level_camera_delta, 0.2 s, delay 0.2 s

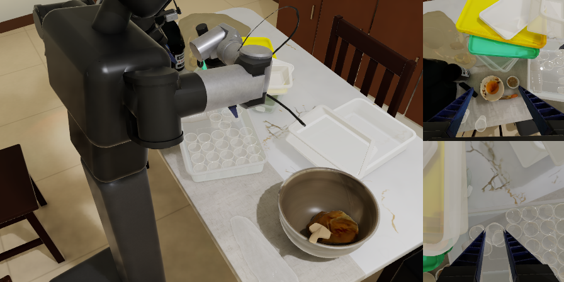R 77 890 1058, 34 94 4, 12 1 -99, 40. L -150 802 1280, 54 82 19, 35 -1 -94, 103. Camera 978, 0 70 72, 100 1 0

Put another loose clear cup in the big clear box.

R508528500500500500497
